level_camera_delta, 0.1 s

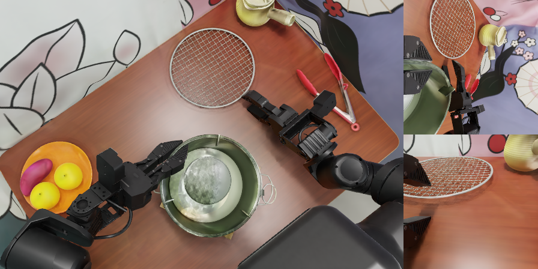R 139 890 276, -53 61 59, 41 79 -46, 48. L -48 716 110, 63 50 59, 75 -23 -61, 13. Camera 920, 0 98 20, 100 0 0

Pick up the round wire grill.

R501501500500500500501 L501497500502501498487
